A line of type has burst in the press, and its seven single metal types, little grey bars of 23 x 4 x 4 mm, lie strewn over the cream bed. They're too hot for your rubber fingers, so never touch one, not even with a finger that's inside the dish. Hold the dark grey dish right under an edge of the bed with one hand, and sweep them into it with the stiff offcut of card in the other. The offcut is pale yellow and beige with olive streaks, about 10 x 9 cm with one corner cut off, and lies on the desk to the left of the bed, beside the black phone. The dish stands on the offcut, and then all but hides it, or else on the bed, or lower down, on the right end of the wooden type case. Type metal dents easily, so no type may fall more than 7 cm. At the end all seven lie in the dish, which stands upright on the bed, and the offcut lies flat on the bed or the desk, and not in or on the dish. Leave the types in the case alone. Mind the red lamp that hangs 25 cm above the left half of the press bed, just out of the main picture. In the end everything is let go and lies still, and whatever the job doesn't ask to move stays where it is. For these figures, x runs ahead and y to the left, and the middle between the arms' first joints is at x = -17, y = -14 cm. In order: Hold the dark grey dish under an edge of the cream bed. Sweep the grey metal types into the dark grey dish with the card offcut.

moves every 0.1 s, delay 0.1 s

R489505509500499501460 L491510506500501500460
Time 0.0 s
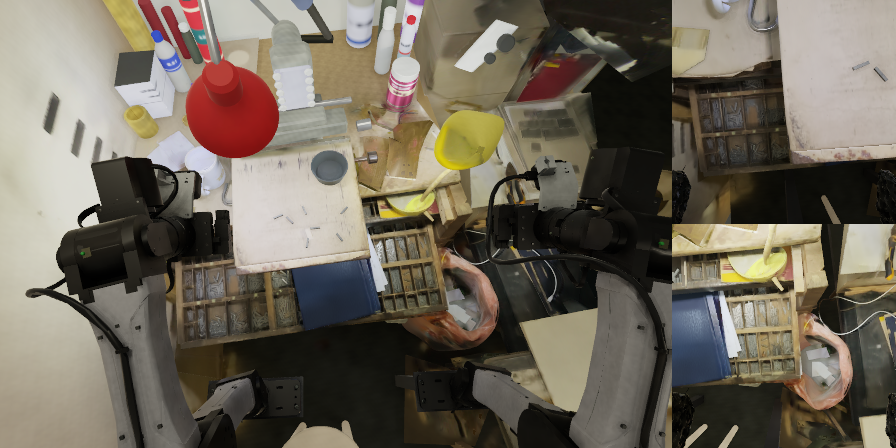C566 R583637313496587549600501506094 L447641309498589545600499506094

R478509518500497502460 L483519512499501500460
R470514525500497502468 L477528517498502500460
R467515530500498503488 L475530522499503499481
R469514531502500503494 L477529524500505499490
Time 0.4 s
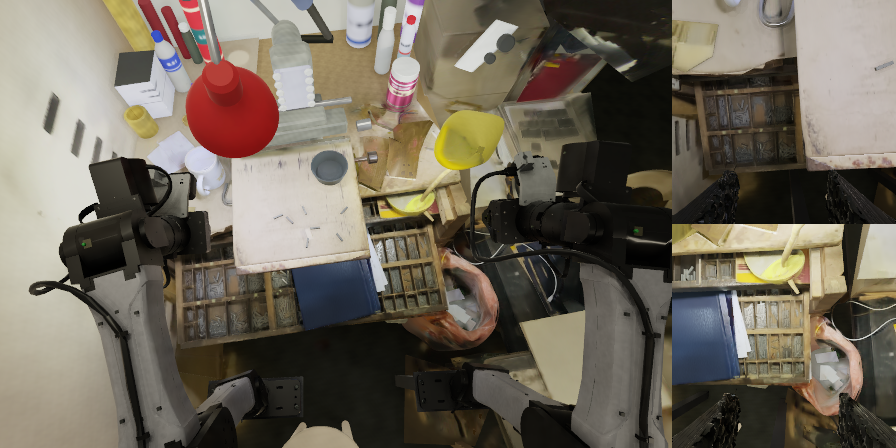C566 R574641318490588547599504513044 L440649312496591542600500508037

R470512532503501503500 L478526524502506499500
R470512532503501503500 L478526524502506499500
R469512533503501503500 L478527524502506499500
R469512533502500503500 L478527524502506498500
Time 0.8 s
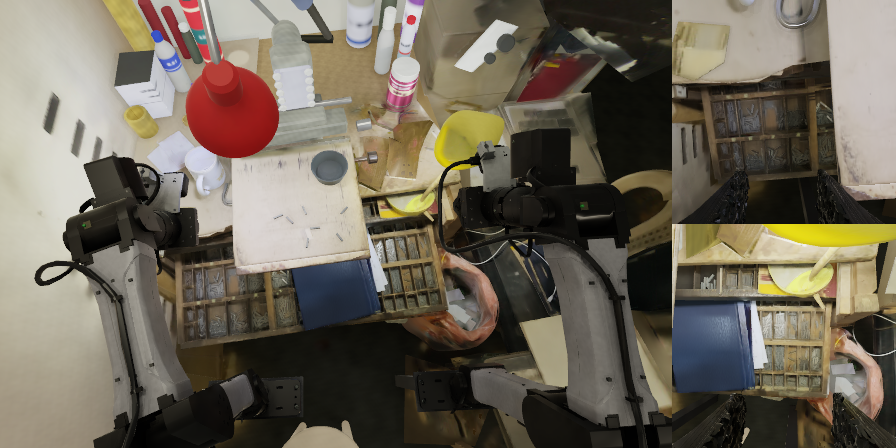C566 R563646326486587547598507517044 L431658318497592540600501506037

R468513532502500503500 L478528524502506498500
R468512532502500503500 L478528524502506498500
R467509533504500503500 L478529523501506498500
R467506534504500503500 L478529523501506498500
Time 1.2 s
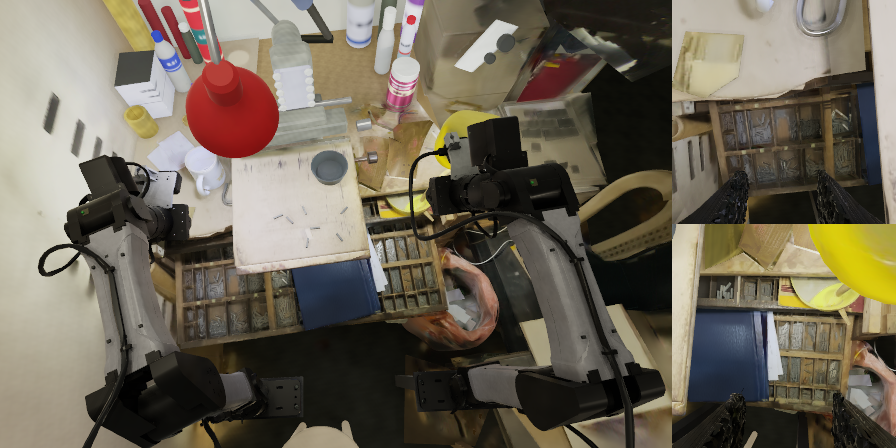C566 R553653334483588543597509520044 L423667324498592539600501503037

R466503535505499504500 L478530522501505498500
R465501536506499504500 L478527523502505498500
R465501535506499504500 L477526523502505498500
R463502535505499505500 L476525524502505498500
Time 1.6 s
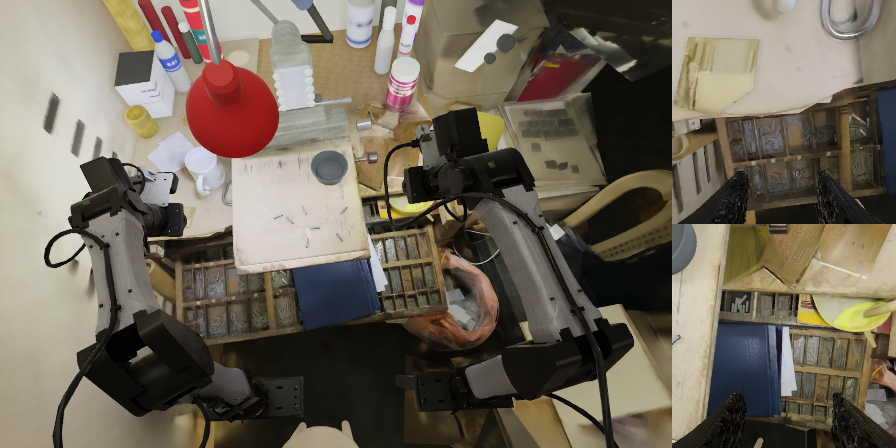C566 R544657342480588543597511523044 L417677329499593536600500501037

R463502535505499505500 L474522526503505499500
R463503535505498505500 L474519527504505499500
R462503533504498505500 L474518526504505499500
R463502531504498505500 L476518525504504499500
